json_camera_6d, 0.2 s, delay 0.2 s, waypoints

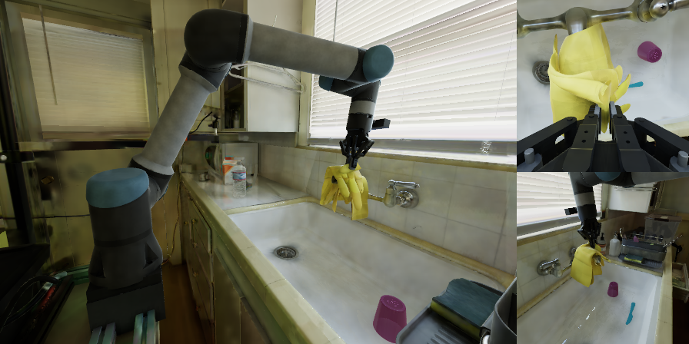R 303 -28 683, -19 98 3, 32 9 -94, 8. Camera 338, 1 -98 -18
{"arm": {"position": [0.303, -0.028, 0.683], "rotation": [0.930, 0.166, 0.327, 0.317, 0.087, -0.944], "gripper": 0.008}}

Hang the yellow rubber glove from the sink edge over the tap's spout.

{"arm": {"position": [0.308, -0.027, 0.668], "rotation": [0.930, 0.166, 0.327, 0.316, 0.085, -0.945], "gripper": 0.072}}
